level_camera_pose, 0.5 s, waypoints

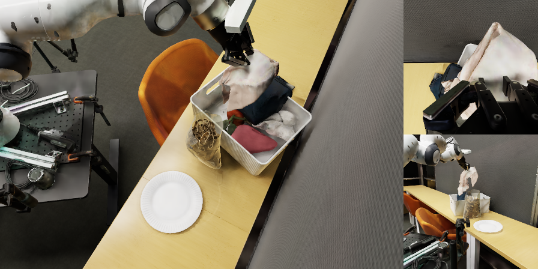R 144 634 555, 64 75 -18, -40 12 -91, 30. Camera 1059, 0 89 45, 100 0 0
R536659389564575482460512409030

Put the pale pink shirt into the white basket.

R536659389563575481460511409000
